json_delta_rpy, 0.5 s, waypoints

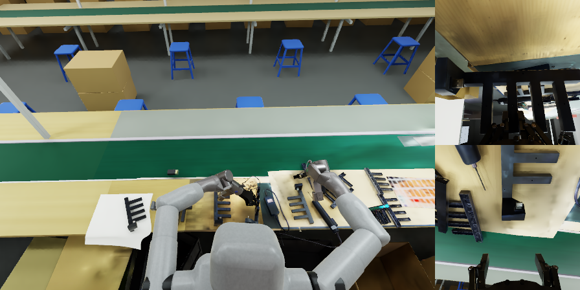R 582 -424 158, 44 -4 -90, -8 99 -9, 70. L 446 -144 120, -12 -69 -72, 99 -17 0, 14. Camera -96 54 1217, 66 0 -75, -1 -100 -2

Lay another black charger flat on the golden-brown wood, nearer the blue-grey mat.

{"right": {"position": {"x": 0.0, "y": -0.1, "z": 0.0}, "rotation": {"roll": -0.1, "pitch": 0.0, "yaw": 0.0}}, "left": {"position": {"x": -4.8, "y": 26.3, "z": 45.7}, "rotation": {"roll": 2.7, "pitch": -0.8, "yaw": 17.5}, "grip": 0.00}}
